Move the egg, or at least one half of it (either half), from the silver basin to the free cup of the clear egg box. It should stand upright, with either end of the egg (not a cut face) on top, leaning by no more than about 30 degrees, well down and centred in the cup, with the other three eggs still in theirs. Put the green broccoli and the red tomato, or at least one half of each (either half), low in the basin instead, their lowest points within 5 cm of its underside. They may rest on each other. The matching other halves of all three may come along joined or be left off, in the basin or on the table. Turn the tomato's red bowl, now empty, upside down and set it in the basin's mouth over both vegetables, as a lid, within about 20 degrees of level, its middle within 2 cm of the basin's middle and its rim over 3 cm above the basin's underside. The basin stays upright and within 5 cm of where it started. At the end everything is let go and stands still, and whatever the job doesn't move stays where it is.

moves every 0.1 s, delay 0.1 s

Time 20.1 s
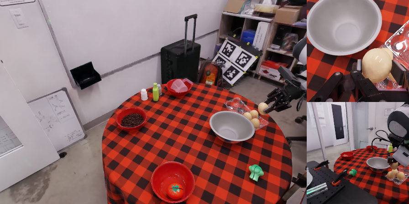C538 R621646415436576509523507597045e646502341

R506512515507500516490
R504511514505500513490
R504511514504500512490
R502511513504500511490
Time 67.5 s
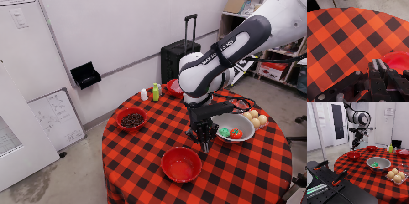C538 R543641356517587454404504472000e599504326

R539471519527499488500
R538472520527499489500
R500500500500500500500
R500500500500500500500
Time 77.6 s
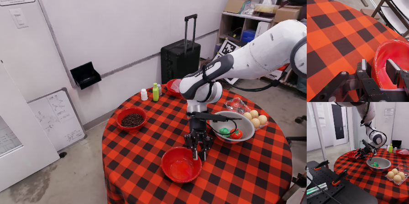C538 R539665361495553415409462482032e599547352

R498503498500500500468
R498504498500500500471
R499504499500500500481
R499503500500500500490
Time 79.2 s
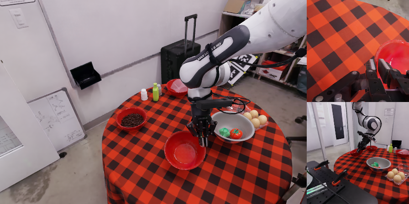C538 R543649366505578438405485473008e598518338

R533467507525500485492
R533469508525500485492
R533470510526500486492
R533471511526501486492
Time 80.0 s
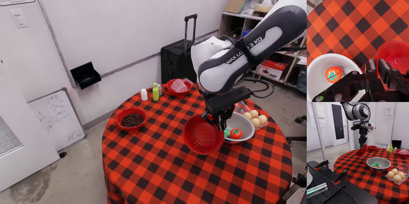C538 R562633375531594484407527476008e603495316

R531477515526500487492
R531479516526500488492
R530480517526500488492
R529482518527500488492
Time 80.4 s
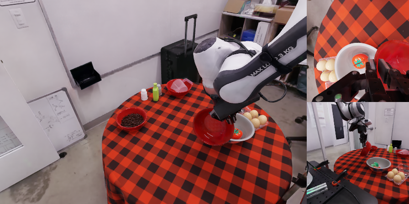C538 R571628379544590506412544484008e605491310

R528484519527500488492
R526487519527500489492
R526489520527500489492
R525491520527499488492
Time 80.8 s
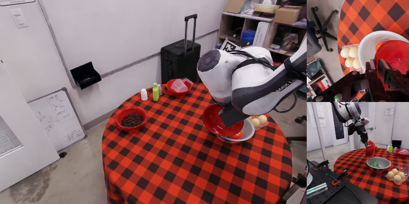C538 R580626383553581524417556495008e606489306

R525493521527499488492
R523498521528499487492
R521503522528499486492
R516508522527499486492
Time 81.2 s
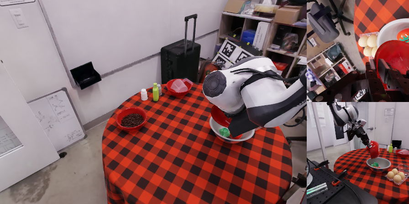C538 R590625387562565543425565511008e603490305

R511510521525499487492
R506510521523498489492
R500508521520498491492
R496506520517497492492
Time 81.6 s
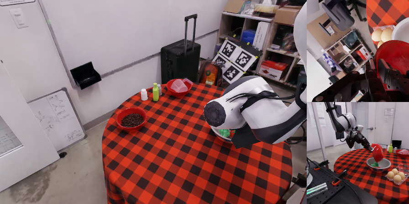C538 R597629389569549553432569525008e594496305

R493504520515497493492
R492503519514497493492
R492503518514497494492
R492504517514497494492
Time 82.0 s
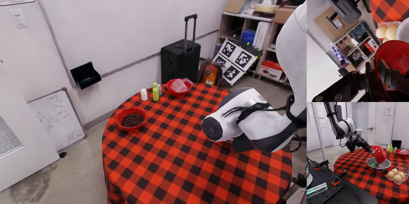C538 R599632390572540557436570532008e587502305

R491503516512496495492
R490501515509496496492
R489498514507496497492
R489496514506497498492
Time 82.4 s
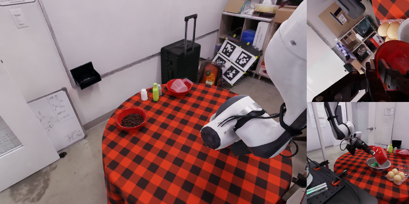C538 R600634391573534559438570536008e583506304

R488495513506497498492
R489495512506497498492
R490497509505497498492
R493500505503498499492
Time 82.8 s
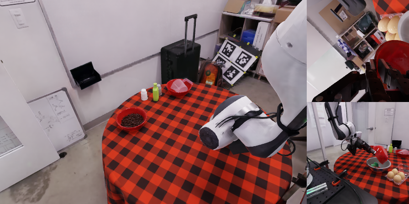C538 R598633393573532561438570537008e583507304

R496502502
R498501500
hold
hold
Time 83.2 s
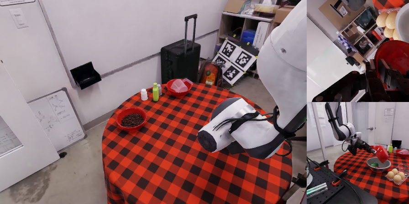C538 R596633394572529564439569538008e581509304

hold
hold
hold
hold
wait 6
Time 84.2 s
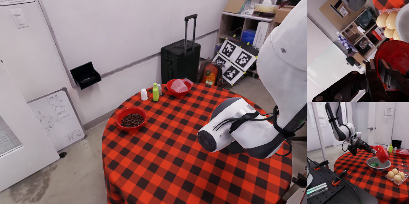C538 R597633394572529563439569538008e581509305

hold
hold
R502500499
R502501499
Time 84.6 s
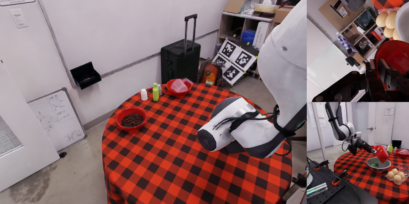C538 R596633394572529563438569538008e581508305

hold
hold
hold
hold
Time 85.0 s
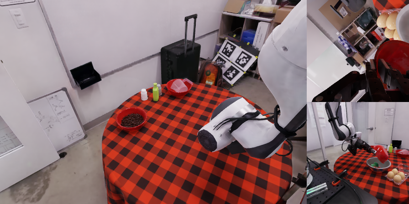C538 R597633394572529563438569538008e581508305

hold
R499512498
R498523495
R498523496
R499529496
R499531498
R498532499503501501492
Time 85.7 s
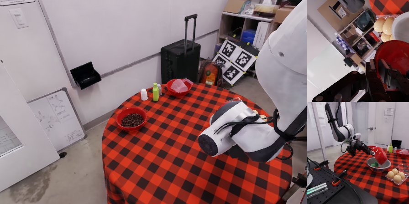C538 R597637392571530563438570536008e580510305

R498527501503501501492
R498525501503502501492
R498523502503502501492
R498522501503502501492
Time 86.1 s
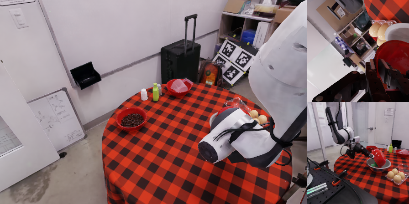C538 R596642391571530564438570536008e577514306

R498522501502502501492
R498521500502502501492
R499521500502503502492
R499521500502503502492
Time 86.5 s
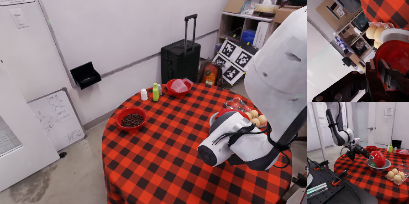C538 R596645391570530565438570536008e576516306

R500518500502503501492
R500516500502503501492
R500513500502503501492
R500512500502503501492
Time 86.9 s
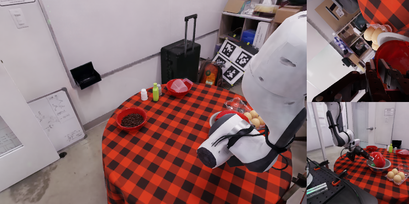C538 R596647391570530565438570536008e575518307

R500511500502503501492
R500511500502503501492
R500510501502502501492
R500507501
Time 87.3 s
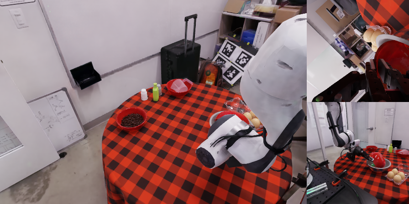C538 R596648390571530564438569537008e574519307

R500504501
hold
R499498500
R500497500
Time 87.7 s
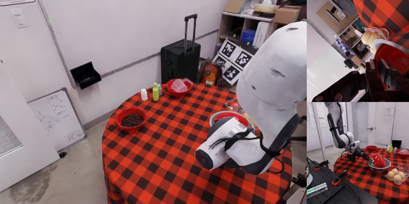C538 R596651391572529563438568539008e573522307

R500497500
R500497499
R500497499
R500497499
R501497499
R501497499
R501498499
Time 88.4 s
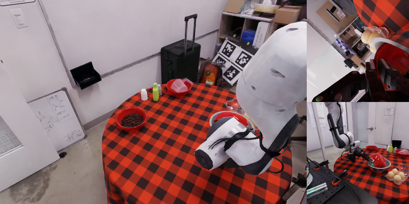C538 R595650391572529564438568539008e573522307

R502498498
R501499498499500500514
R501498498499500500514
R500498499499500500514
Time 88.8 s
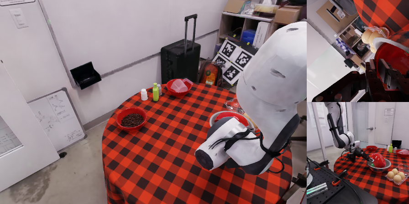C538 R596650391572529564438568539012e573522307

R499499499499500500505
hold
hold
R492498493
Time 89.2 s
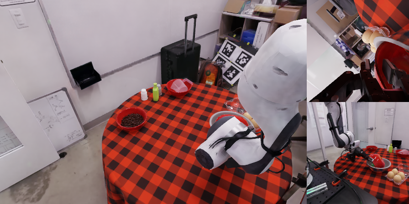C538 R596650391572529563438568539022e573521306

R485495486
R478491481
R475488478
R480484483494494498500
R486482489488489497500
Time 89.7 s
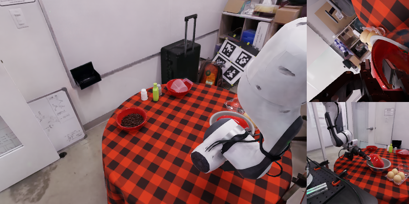C538 R590648386570531564436568537022e574518303

R493480496484485497500
R496480501481482498500
R497480504480481499500
R497480506479481499500
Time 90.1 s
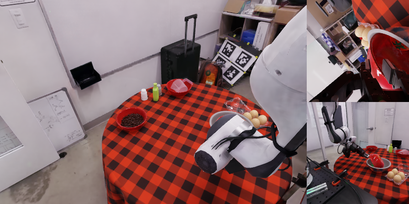C538 R586644384562539568435573518022e579510301

R497481508479481499500
R496482509479480499500
R496483510480480499500
R496484512480480499500
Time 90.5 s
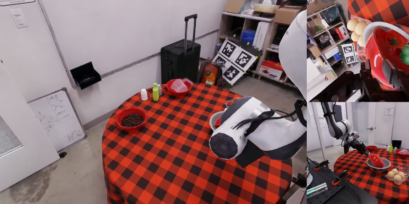C538 R584640385550553569434575490022e589500303

R497486513480480499500
R497487515481480499500
R497488517481480498500
R498490518481480498500
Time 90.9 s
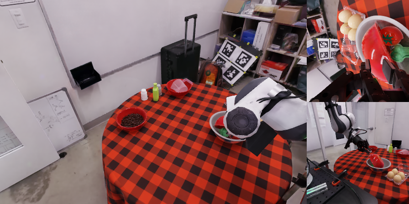C538 R583637388539565565438571466022e599493305

R498492519482480498500
R499494520482479498500
R501497519483480498500
R501499519485483498500
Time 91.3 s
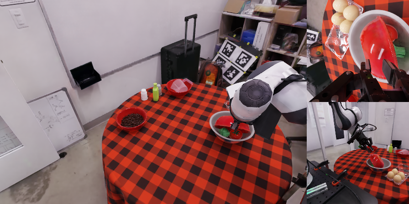C538 R582635392525579556449560438022e607490309

R501501518488486498500
R500503517489487498500
R500505516489488498500
R500506516489488498500
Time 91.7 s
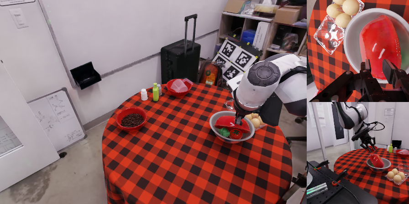C538 R582635394519586548459551425022e611489312

R500506514492491498500
R500506512495494498500
R499506510498497498500
R498506508
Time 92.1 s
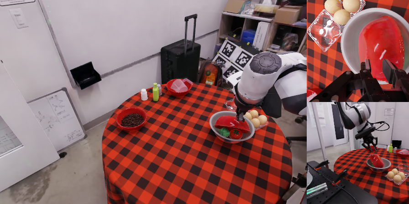C538 R583636396515590541467544417022e613489314

R498505508
R499505509
R500505509
R501506507
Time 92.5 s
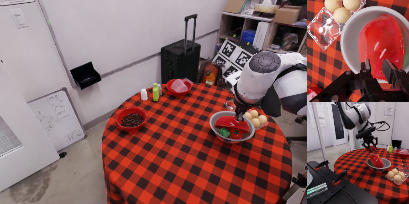C538 R582636397515590541468543416022e613490315

R501505504
R500503502
hold
hold
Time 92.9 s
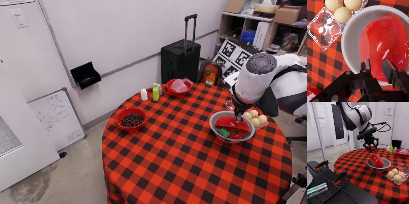C538 R582638398515590541468544416022e612491317

R501498499
R502498499
R502498498
R501498498
R501498498
R501498498
R501498498
R499504494500498501524
R498511491500496501524
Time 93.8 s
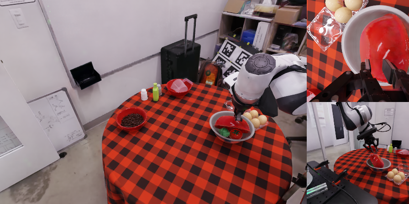C538 R582638399516590541468544416023e611491317

R498516489500496501521
R497521490500497501512
R497525492
R496527493
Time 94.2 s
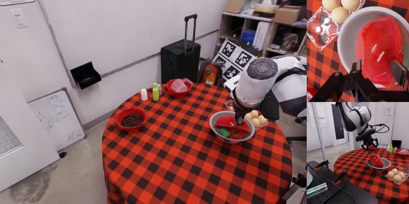C538 R582640396515590541471544415046e611492317

R494525492
R492523492
R492520492
R492518492
